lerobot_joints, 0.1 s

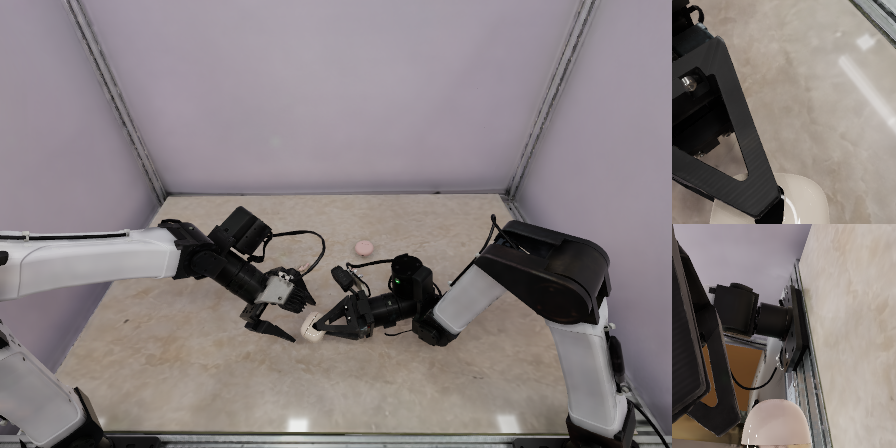R joints 47 121 46 66 -56 67, 198 21 102, -24 97 -9, 27 -3 -96, 23. L joints -43 93 61 -30 40 69, 194 65 135, -19 -72 -67, -86 45 -24, 70. Camera -153 -16 674, 75 2 -67, 1 -100 -2
{"right_j1.pos": 47.0, "right_j2.pos": 121.0, "right_j3.pos": 45.9, "right_j4.pos": 65.8, "right_j5.pos": -56.3, "right_j6.pos": 67.4, "right_grip.pos": 26, "left_j1.pos": -43.3, "left_j2.pos": 92.7, "left_j3.pos": 61.3, "left_j4.pos": -29.9, "left_j5.pos": 40.4, "left_j6.pos": 69.3, "left_grip.pos": 78}

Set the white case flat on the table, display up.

{"right_j1.pos": 47.3, "right_j2.pos": 121.7, "right_j3.pos": 47.0, "right_j4.pos": 66.2, "right_j5.pos": -57.1, "right_j6.pos": 68.2, "right_grip.pos": 0, "left_j1.pos": -44.3, "left_j2.pos": 95.5, "left_j3.pos": 60.2, "left_j4.pos": -25.9, "left_j5.pos": 39.0, "left_j6.pos": 69.0, "left_grip.pos": 78}
